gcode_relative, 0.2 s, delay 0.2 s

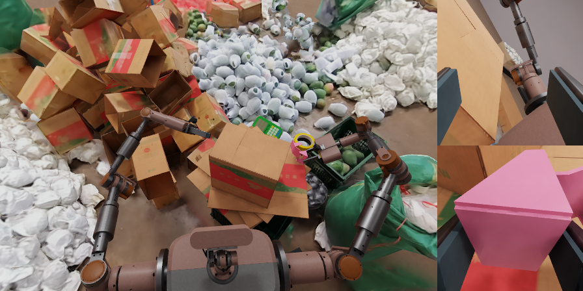R 521 -450 860, -6 87 -50, 100 2 -9, 39. L 514 33 1100, -47 -88 -1, -50 26 82, 49. Camera -119 12 1940, 56 -3 -83, -6 -100 -1

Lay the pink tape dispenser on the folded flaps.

T1 G91 G1 X-2.3 Y-1.6 Z46.2 A-0.1 B0.3 C-0.1 S9.9
T2 G91 G1 X0.0 Y0.0 Z0.0 A0.0 B0.0 C0.0 S49.8
